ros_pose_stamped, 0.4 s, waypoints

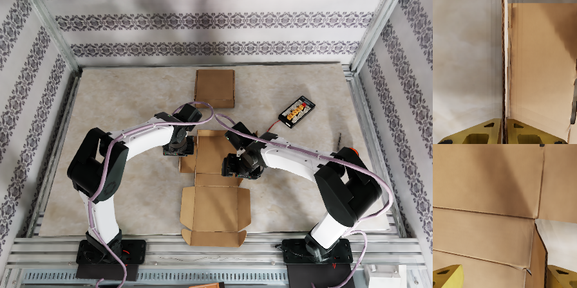R 235 -70 55, 12 27 -95, 0 -96 -28, 49. L 329 117 41, 25 5 -97, -2 -100 -6, 1. Camera -179 -23 966, 50 1 -87, 0 -100 -2
right_pose: {position: {x: 0.2354, y: -0.0696, z: 0.0554}, orientation: {x: -0.988, y: 0.008, z: -0.061, w: 0.139}}
right_gripper: {position: 0.0495}
left_pose: {position: {x: 0.3289, y: 0.1170, z: 0.0414}, orientation: {x: -0.991, y: 0.014, z: -0.127, w: 0.028}}
left_gripper: {position: 0.0008}

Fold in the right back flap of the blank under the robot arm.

right_pose: {position: {x: 0.2274, y: -0.0796, z: 0.0414}, orientation: {x: -0.996, y: 0.006, z: -0.083, w: -0.009}}
right_gripper: {position: 0.0360}
left_pose: {position: {x: 0.3293, y: 0.1163, z: 0.0411}, orientation: {x: -0.992, y: 0.013, z: -0.123, w: 0.030}}
left_gripper: {position: 0.0000}
